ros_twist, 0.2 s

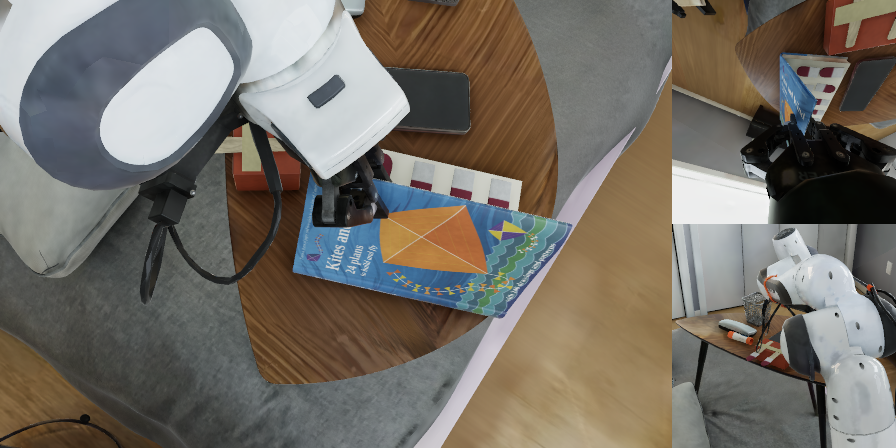R 469 -510 125, -14 -39 -91, 99 -7 -12, 23. Camera 299 -480 629, 27 0 -96, 10 -99 3

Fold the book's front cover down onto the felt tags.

twist: {linear: {x: 0.096, y: -0.006, z: -0.083}, angular: {x: 0.00, y: 0.28, z: 0.02}}
gripper: {position: 0.027}
